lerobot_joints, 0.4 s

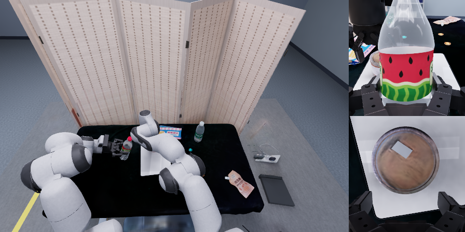R joints 28 61 4 -57 -3 117 77, 671 149 74, -1 1 -100, -100 1 1, 85. L joints 31 33 -6 -113 -65 101 100, 561 279 146, 18 -92 -34, -98 -20 0, 57. Camera -60 -49 1156, 69 1 -72, 5 -100 4
{"right_j1.pos": 28.2, "right_j2.pos": 60.7, "right_j3.pos": 3.9, "right_j4.pos": -57.3, "right_j5.pos": -3.2, "right_j6.pos": 117.5, "right_j7.pos": 77.2, "right_grip.pos": 100, "left_j1.pos": 30.7, "left_j2.pos": 32.7, "left_j3.pos": -5.6, "left_j4.pos": -113.4, "left_j5.pos": -64.7, "left_j6.pos": 100.8, "left_j7.pos": 100.5, "left_grip.pos": 66}

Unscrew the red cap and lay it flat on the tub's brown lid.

{"right_j1.pos": 27.2, "right_j2.pos": 52.7, "right_j3.pos": 5.5, "right_j4.pos": -60.3, "right_j5.pos": -0.7, "right_j6.pos": 113.6, "right_j7.pos": 77.7, "right_grip.pos": 66, "left_j1.pos": 30.7, "left_j2.pos": 32.7, "left_j3.pos": -5.6, "left_j4.pos": -113.4, "left_j5.pos": -64.7, "left_j6.pos": 100.9, "left_j7.pos": 100.5, "left_grip.pos": 47}
